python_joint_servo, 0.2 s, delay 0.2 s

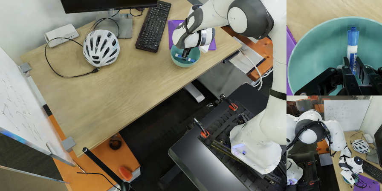R joints -2 35 -13 -125 20 158 -59, 518 -164 37, -1 0 -100, -43 90 0, 16. Camera 121 510 987, 34 -30 -89, -65 -76 1
arm.servo_j([-0.037, 0.618, -0.231, -2.176, 0.354, 2.758, -1.023])
arm.gripper.move(0.016)

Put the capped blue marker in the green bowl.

arm.servo_j([-0.039, 0.635, -0.229, -2.143, 0.362, 2.753, -1.016])
arm.gripper.move(0.000)
